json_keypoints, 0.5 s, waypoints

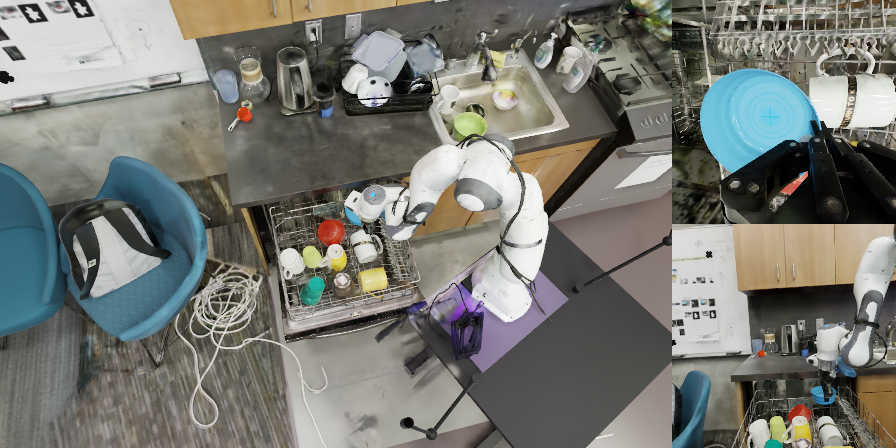R 470 218 -82, 19 -9 -98, -89 39 -21, 3. Camera -90 767 1436, 36 -27 -89, -60 -80 0
{"arm": {"points": [446.4, 229.6, 35.1, 479.8, 214.0, -79.7, 459.4, 222.9, -84.5]}}

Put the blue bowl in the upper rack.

{"arm": {"points": [461.9, 229.9, -26.0, 494.7, 215.6, -141.0, 476.8, 223.5, -145.4]}}
